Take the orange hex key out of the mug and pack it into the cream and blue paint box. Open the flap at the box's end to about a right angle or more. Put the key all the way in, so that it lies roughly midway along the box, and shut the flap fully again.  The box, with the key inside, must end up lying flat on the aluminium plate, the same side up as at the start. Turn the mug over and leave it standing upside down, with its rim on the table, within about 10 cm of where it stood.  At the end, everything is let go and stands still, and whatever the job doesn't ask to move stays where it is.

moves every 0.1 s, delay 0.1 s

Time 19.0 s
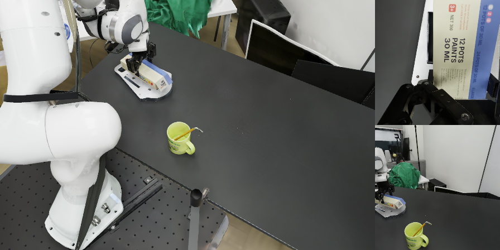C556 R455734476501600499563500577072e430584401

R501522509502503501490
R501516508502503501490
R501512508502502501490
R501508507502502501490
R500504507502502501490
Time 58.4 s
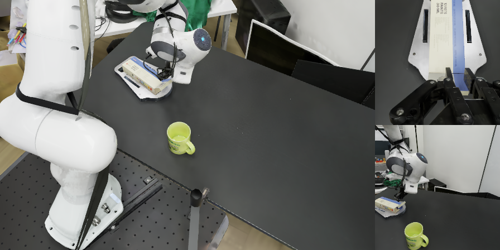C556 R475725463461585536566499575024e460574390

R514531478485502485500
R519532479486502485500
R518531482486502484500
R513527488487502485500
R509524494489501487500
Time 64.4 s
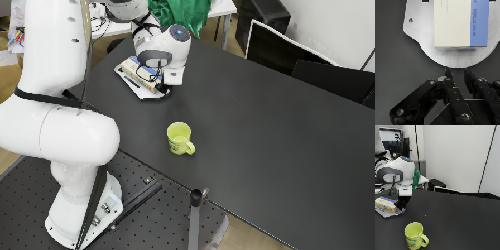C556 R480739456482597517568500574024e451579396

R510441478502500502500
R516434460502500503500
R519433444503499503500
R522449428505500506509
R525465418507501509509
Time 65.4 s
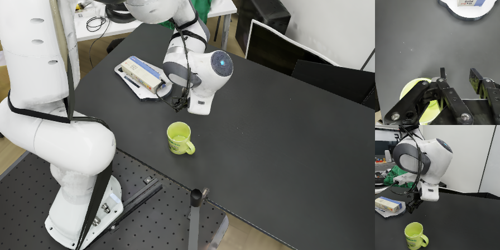C556 R498715412466587535571500570044e463559367

R534498423512504511506
R533503427511503511509
R532511429509502511505
R527525440507500510500
R524538450506498510500
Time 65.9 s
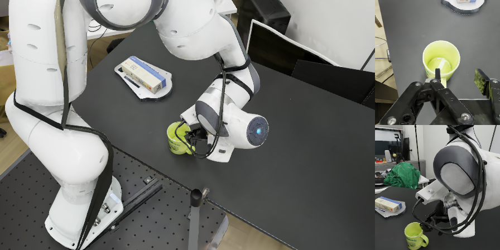C556 R507712388460574554577496564055e475560358

R517545463504496509500
R513548471502495509500
R509543479500495508500
R507536485499495507500
R505526490498496505500
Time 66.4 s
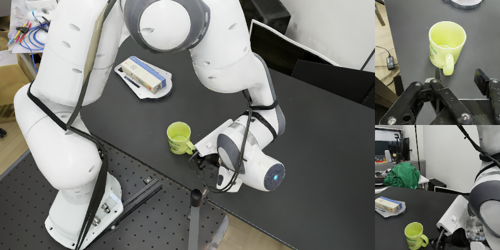C556 R512722377454565561577496563055e490572358

R505519493497497503500
R504514494497497502500
R503511494497498502500
R503510493497498502500
R502510493497498502500
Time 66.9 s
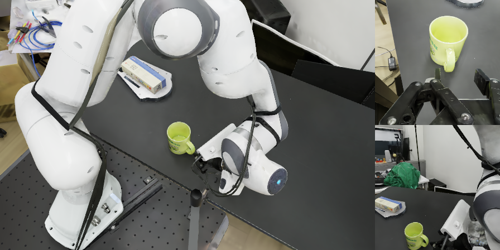C556 R513724377452564560577496564055e493576359

R501510493497498502500
R500508494497498502500
R500506496497499502500
R500503498
hold
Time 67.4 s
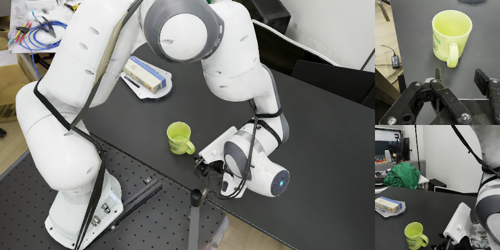C556 R513727375450564558575499566055e495578360

hold
R500498500
R500498500
R500498500
R500498500
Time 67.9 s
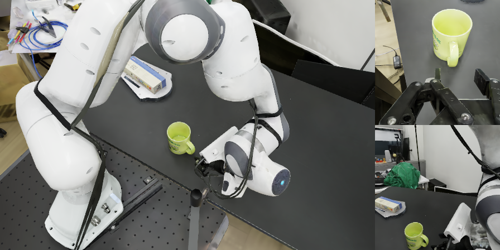C556 R514727375450564558575500566055e495578360

R500498500
R500498500
R500498500
R500498500
R500498500
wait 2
R498500499
R498500499
hold
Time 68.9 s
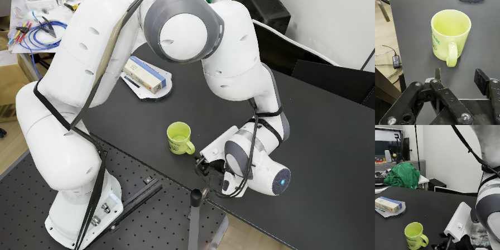C556 R514726375450565558575500566055e495578360

hold
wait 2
R494509508500499500495
R488518516500498500495
R482528525500497500491
R478537531500497500495
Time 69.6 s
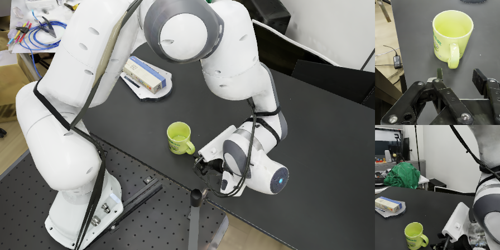C556 R511728377449565557574500567048e495579361

R479541531500498499491
R480541528501499499494
R485536521501499499493
R490530516
R498522510
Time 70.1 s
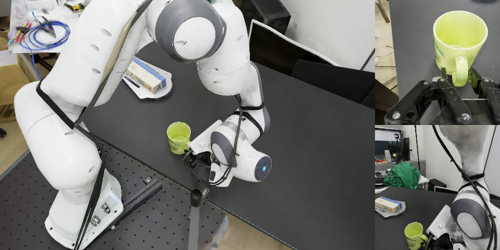C556 R502737386446565554572503569036e496583366

R503517507502501498500
R506513506503502498500
R506512505503502498500
R505511505503501498500
R505511505502501498500
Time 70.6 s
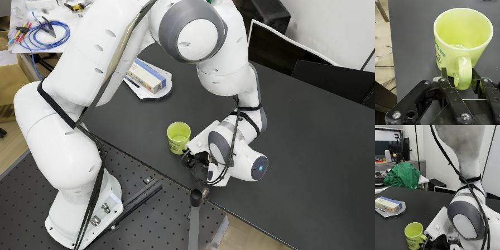C556 R502739387447565554572502569036e497585367

R504510504
R502508503
R500505502
R499501502
R499498502
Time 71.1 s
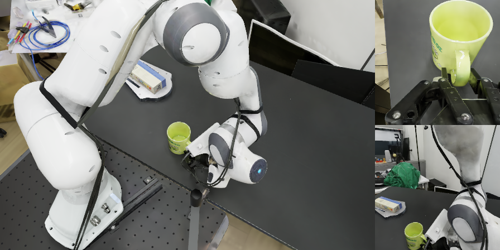C556 R503742387448565555573500568036e498587368

R500497502
R500496501
R499497501
R499497500
R499497500
R499497500
R499497500
R499497500
R499497500
R499497500
R499497500
R499497500
R499498500
hold
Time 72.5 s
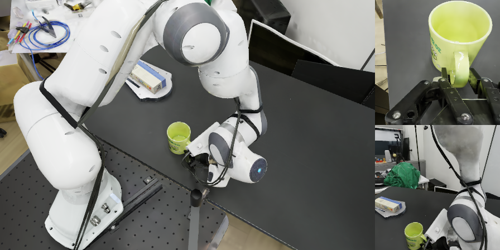C556 R503742388448565556573500569036e498587368

hold
hold
hold
R501500499500500500464
R501500499500500500464
R501500499500500500467
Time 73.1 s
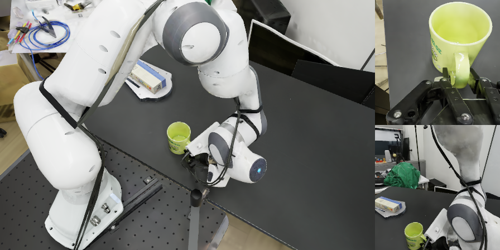C556 R503741388448565556573500568023e497587368

R500500500500500500477
R500500500500500500483
R500500500500500500483
R500500500500500500483
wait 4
R500491500498501498490
R501482500496502496490
R502470500488505489490
R503460501481508483490
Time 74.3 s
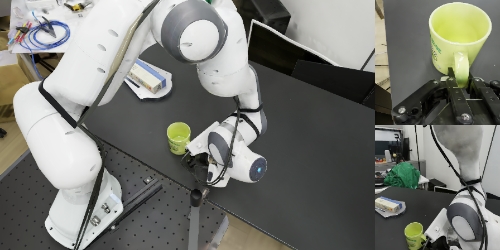C556 R503740387449567555574500568017e495584369

R501455504474511478490
R497452507470512476490
R492455508468513475490
R491459508467513476490
R492467508470512478490
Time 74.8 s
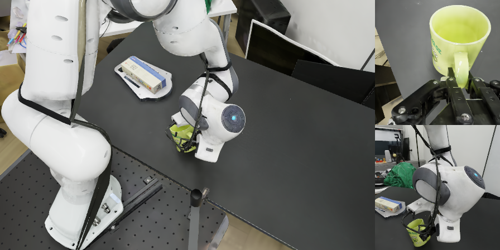C556 R505728389479594527583502555017e471565371

R496474507472510480490
R501481506477507484490
R505486504481506486490
R508488503484506488490
R509490504485505488490
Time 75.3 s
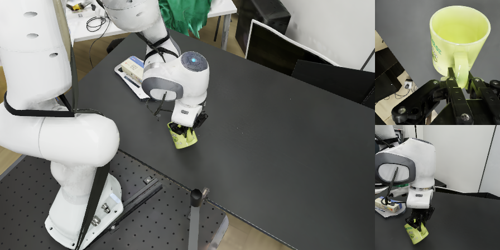C556 R501722392497600498589503545017e451559375

R510493506484504488490
R509496508482504489490
R510499511476505488490
R514501515471506486490
R519504519468506484490
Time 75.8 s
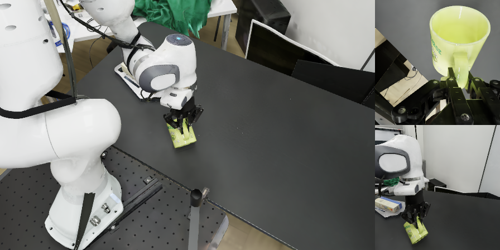C556 R498719393504598480593504536017e436562381

R524508521466505483490
R527511518469504485490
R528512514472503487490
R527512509478501489490
R523512507482500492490
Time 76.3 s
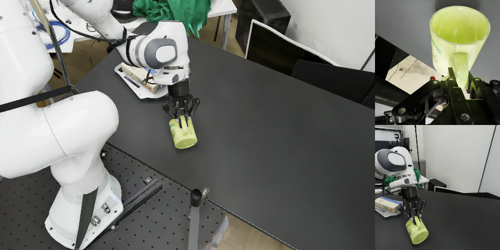C556 R499721399511585449597502525017e417580396

R518512505487499495490
R514512504491499497490
R512512502494498499490
R511512501495498500490
R509510501496498501490
